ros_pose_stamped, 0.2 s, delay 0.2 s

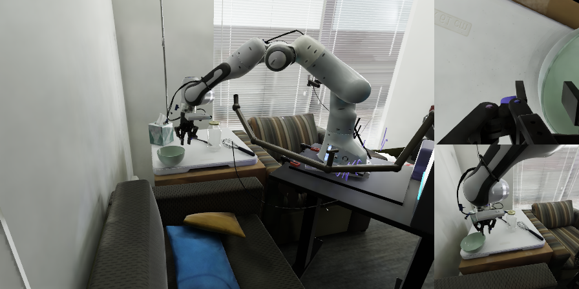R 667 340 107, 1 13 -99, 19 97 13, 37. Camera -276 1161 584, 61 -70 -36, -75 -66 1
pose: {position: {x: 0.6668, y: 0.3395, z: 0.1069}, orientation: {x: -0.095, y: -0.993, z: -0.066, w: 0.000}}
gripper: {position: 0.0374}

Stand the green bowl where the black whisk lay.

pose: {position: {x: 0.6820, y: 0.3495, z: 0.0756}, orientation: {x: -0.101, y: -0.992, z: -0.070, w: -0.015}}
gripper: {position: 0.0378}
